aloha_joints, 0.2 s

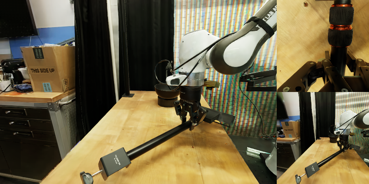R joints 11 -21 -12 -160 -3 139 -50, 364 8 58, 1 2 -100, -80 61 1, 29. Camera 403 530 360, 28 -91 -30, -96 -28 -4
[0.200, -0.363, -0.206, -2.796, -0.050, 2.423, -0.879, 0.35]

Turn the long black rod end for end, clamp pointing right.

[0.191, -0.301, -0.109, -2.728, 0.002, 2.413, -0.507, 0.00]
